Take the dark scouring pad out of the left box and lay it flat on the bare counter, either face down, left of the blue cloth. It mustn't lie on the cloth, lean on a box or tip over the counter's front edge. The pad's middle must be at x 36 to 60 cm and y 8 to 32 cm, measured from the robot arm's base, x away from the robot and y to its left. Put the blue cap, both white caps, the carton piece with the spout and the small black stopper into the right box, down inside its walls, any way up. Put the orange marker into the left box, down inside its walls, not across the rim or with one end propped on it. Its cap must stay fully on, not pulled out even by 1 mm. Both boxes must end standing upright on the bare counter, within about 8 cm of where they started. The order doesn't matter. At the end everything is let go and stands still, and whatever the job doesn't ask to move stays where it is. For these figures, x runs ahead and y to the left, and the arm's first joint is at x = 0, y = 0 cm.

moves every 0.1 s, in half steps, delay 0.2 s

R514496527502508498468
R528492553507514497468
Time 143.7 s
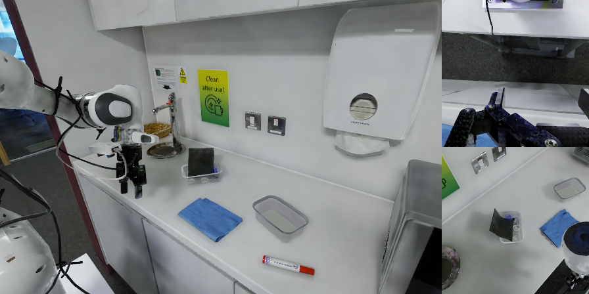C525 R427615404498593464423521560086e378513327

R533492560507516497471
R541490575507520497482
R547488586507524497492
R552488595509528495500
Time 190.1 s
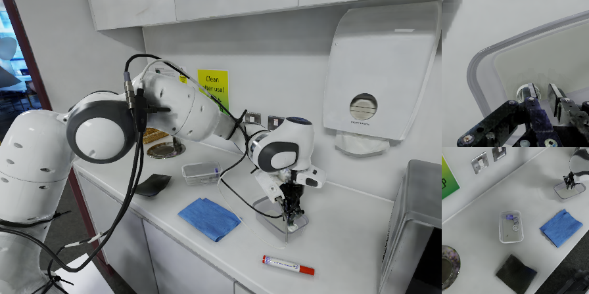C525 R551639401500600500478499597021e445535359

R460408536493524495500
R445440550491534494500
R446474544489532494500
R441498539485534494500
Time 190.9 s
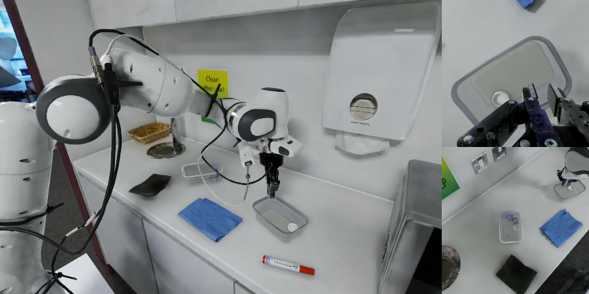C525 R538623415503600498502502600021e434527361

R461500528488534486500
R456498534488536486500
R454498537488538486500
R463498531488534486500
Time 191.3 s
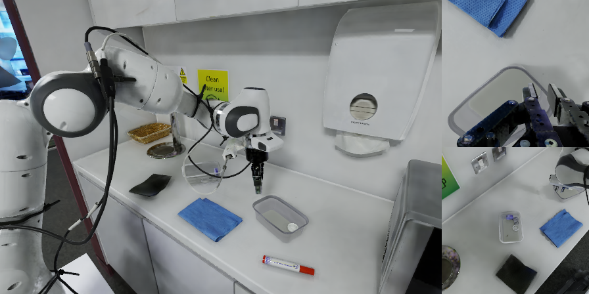C525 R529623422506600493520506598021e429525363

R458498536488534486500
R453498539486538486500
R461498530488534488500
R456496534486536488500
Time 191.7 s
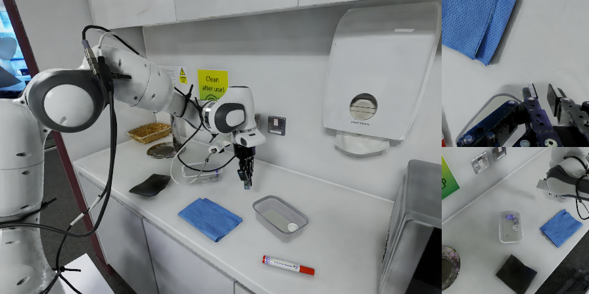C525 R521624430509599489537507592021e426524365

R454496535486540486500
R463494529486534488500
R460494536486536488500
R459492542486540486500
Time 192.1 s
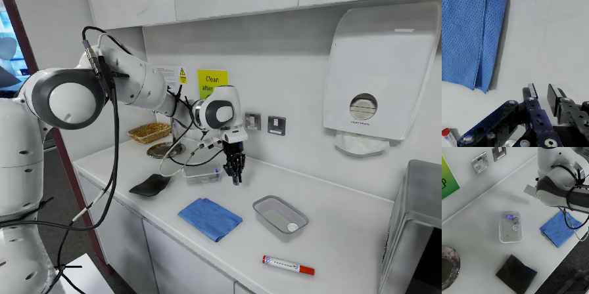C525 R512624438510598484554508584021e423524368

R470490538486534488500
R468492546486536486500
R467496552484540485500
R480500547486534486500
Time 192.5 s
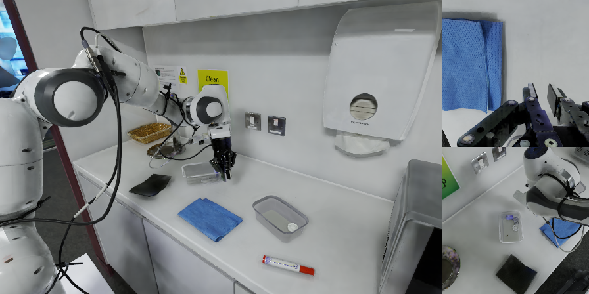C525 R502624444510597479568509573021e420525371

R477504555484536485500
R472504560484540485500
R481504554486534486500
R476504561486536486500
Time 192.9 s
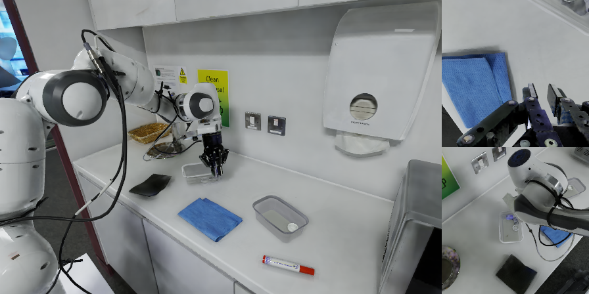C525 R493623450509596474580508559021e419526375

R472504562486540484500
R479502555486534486500
R476502559488534486500
R479504555488532488500
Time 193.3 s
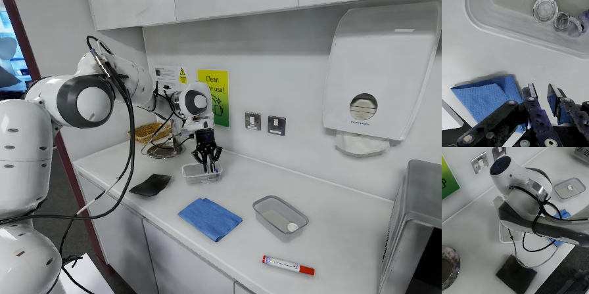C525 R485624458508594468590507543021e418530381

R481504554490530488500
R484504548489526490500
R489504545491524493500
R492504539493520495500
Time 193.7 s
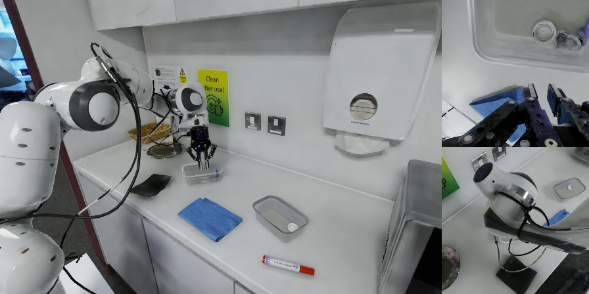C525 R480624464508593463595504530021e418534386

R494504536495518495500
R495504532495516495500
R495504530495514495500
R493504529495514495500
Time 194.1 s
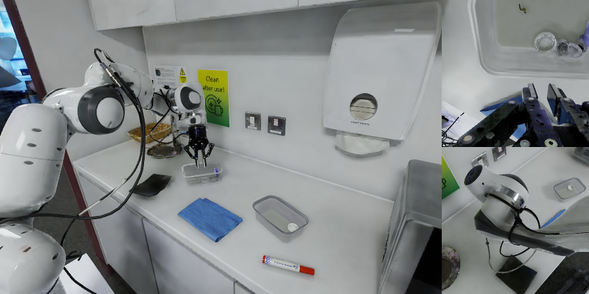C525 R477624467507592461598502522021e418538390

R493506529495512495500
R496506524495510495500
R501506520497508495500
R504504515496506497500
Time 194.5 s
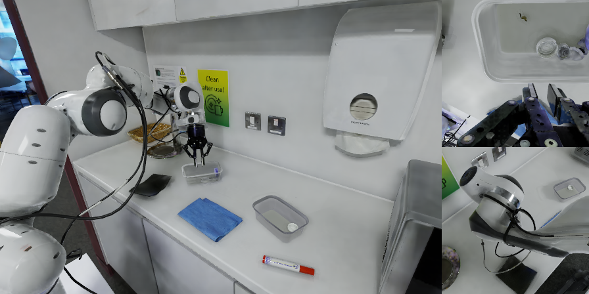C525 R475624470506591460599501517021e418540392

R506502513496506497500
R506502513496504497500
R504504513496504497500
R504504515
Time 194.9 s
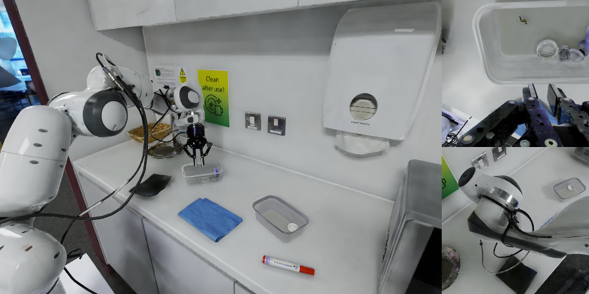C525 R474624470506591459599501516021e418541393

R504500515
R504494513
R505490507
R504492503
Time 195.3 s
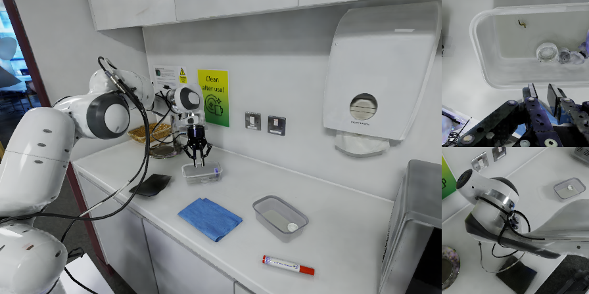C525 R475625471506590457599500514021e418543395

R502494498
hold
R499502496
R499502496
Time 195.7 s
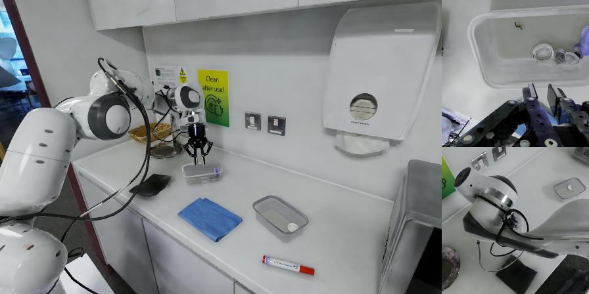C525 R475624472506590458599499514021e418544396

R499502496
R499502496
R499502496
R499502496
R499502496
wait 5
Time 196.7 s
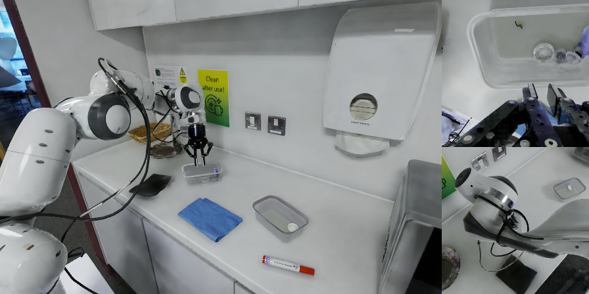C525 R475625472506590457599500514021e418544396

R498510502
R498524502
R497538504
R499546504
R499566506
R501582506
R501582508
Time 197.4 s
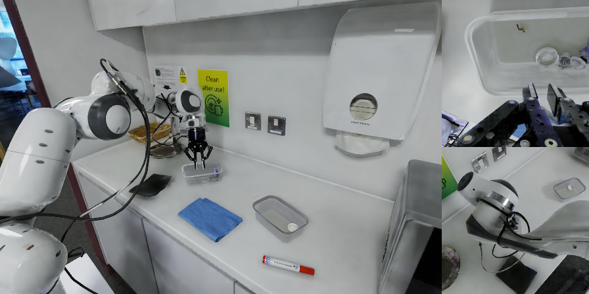C525 R475629471506590457599501514021e418544396

R501574508
R503550509
R502532511
R502516512
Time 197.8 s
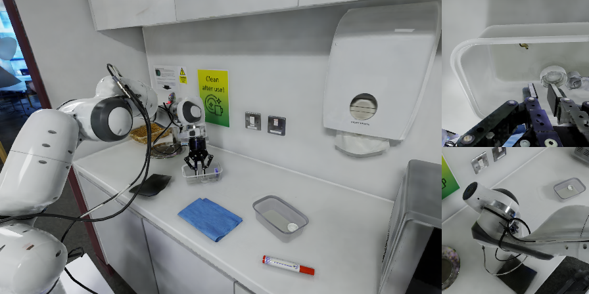C525 R475640471506590457599501515021e419546397

R502510512e493510509
R502508511
R504508511
R505508509
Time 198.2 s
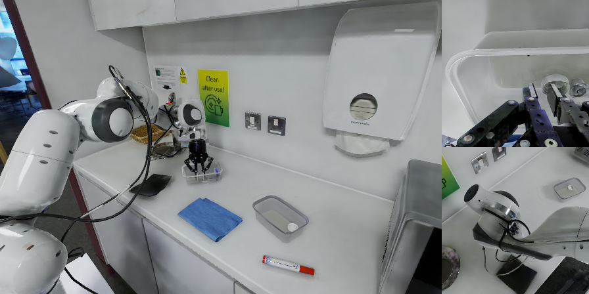C525 R474642471505590457599502515021e419546398

R505508509
R505508509500500498479
R503506507500500498479
R503504505500500498482
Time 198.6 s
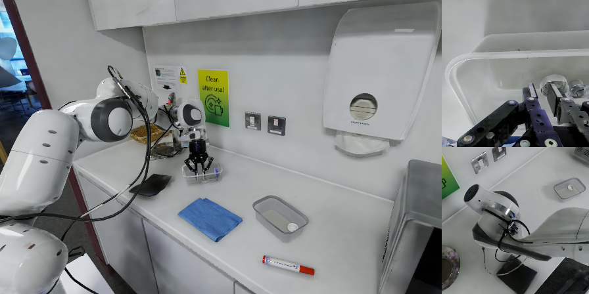C525 R474642471505591458599501514019e418546398

R503502505500500500492
R502502502500502500494
R502502502500502500494
R502502502500502500494
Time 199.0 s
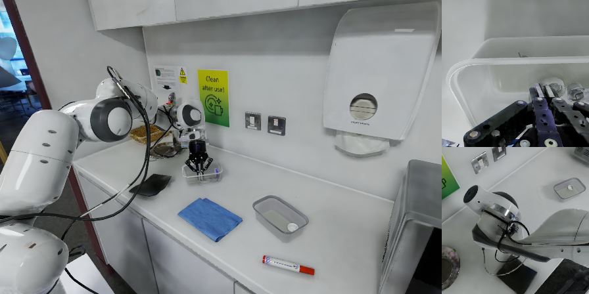C525 R475642472506591458599500514006e418547398

R502502502
R502502502
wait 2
R500496500
R500490500
R500478500
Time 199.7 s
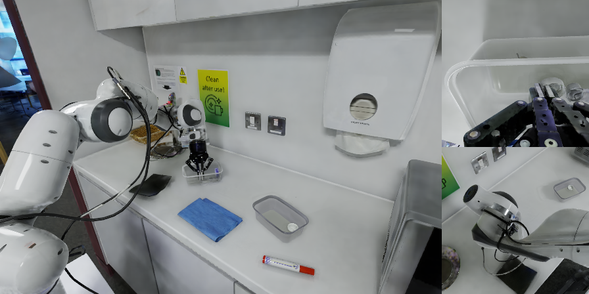C525 R475642472506591458599500514005e418547399

R498468500
R498444500
R498424500
R500404502
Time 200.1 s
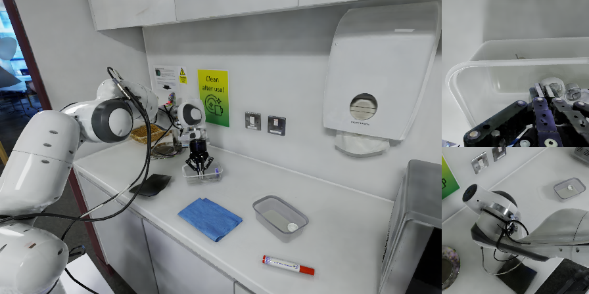C525 R475642473506591459599500514005e418548399

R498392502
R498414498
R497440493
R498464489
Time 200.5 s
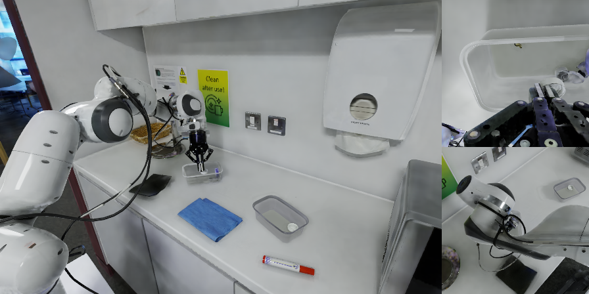C525 R475633475506591458599499512005e418548399

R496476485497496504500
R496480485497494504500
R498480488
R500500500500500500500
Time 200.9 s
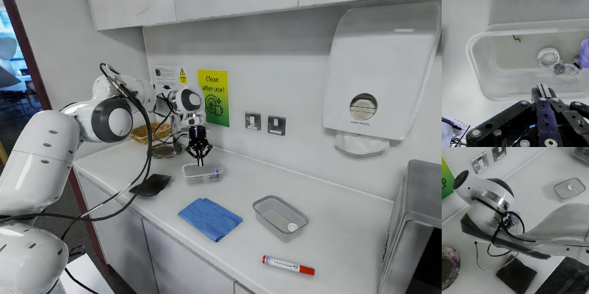C525 R475627475506591458599499512000e418547399

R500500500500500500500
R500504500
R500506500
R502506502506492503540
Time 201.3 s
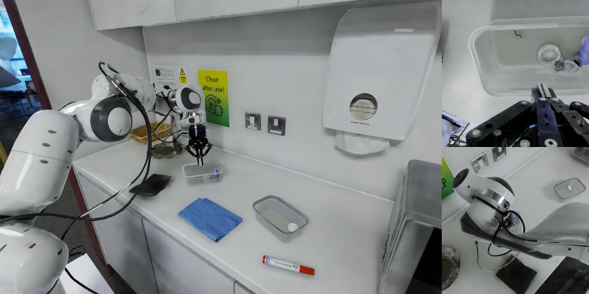C525 R475626475506591458599500513000e418547398

R506504503511484506540
R507504505521474507539
R508504503527468510529
R502502500530464513520
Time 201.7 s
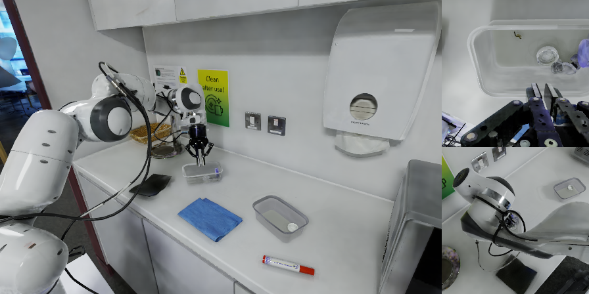C525 R476626476507592460598501518017e418546397

R497502495530462515510
R493502495530462515500
R491504494530462515500
R491506494530462513500
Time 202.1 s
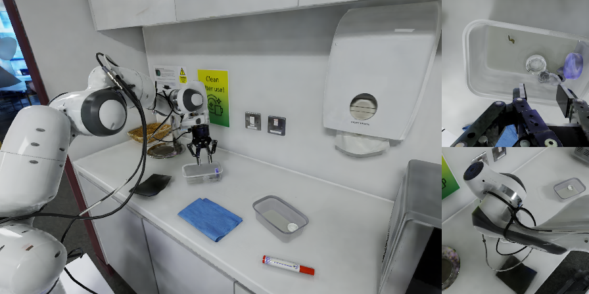C525 R480626478507596475594503535042e418539392

R491506494532460513500
R489506494528464513500
R489506494527468510500
R487504494517478507500
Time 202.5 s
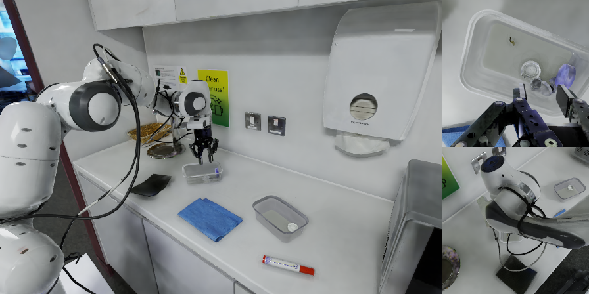C525 R481626479503599490585503553042e419533385

R485506494512486504500
R483506495506492501500
R484508499504496499500
R486508500
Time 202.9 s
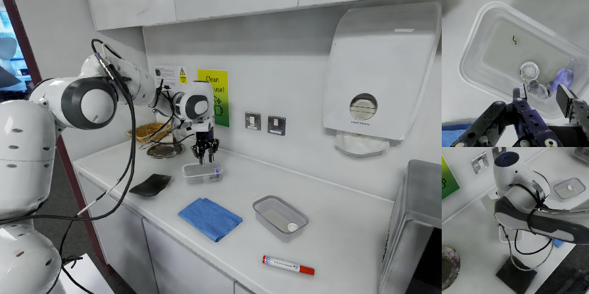C525 R482625478500600498579502562042e419530381

R488506498
R490504496
R495502495
hold
